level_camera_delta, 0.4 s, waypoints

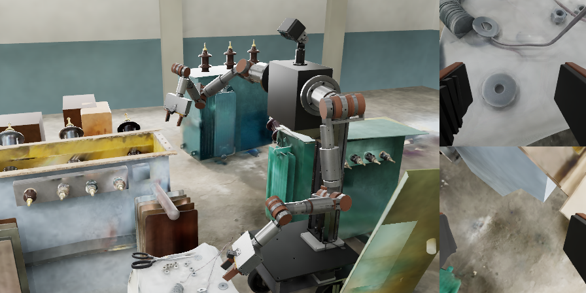R -260 668 2234, -27 95 -11, -84 -18 51, 72. L 24 924 1241, -70 71 -7, -11 0 99, 54. Camera 978, 0 34 94, 100 0 0

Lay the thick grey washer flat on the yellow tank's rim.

R500500500500500500500 L488515487500501500499
